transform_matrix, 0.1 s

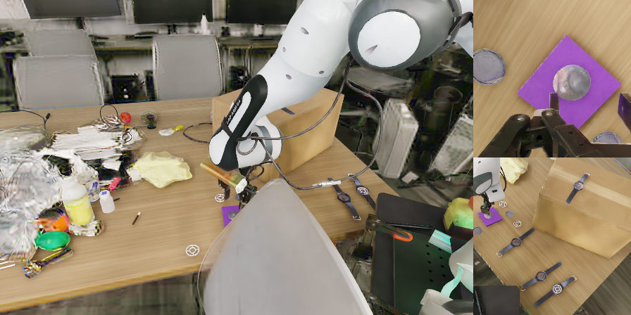R 603 -96 62, 8 1 -100, 97 -25 7, 54. Camera 309 544 700, 35 -76 -55, -90 -43 3
matrix: 0.245 0.966 0.078 0.603 0.969 -0.246 0.009 -0.096 0.028 0.073 -0.997 0.062; gripper: 0.054

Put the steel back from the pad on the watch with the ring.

matrix: 0.184 0.983 0.008 0.597 0.983 -0.184 0.003 -0.092 0.005 0.007 -1.000 0.027
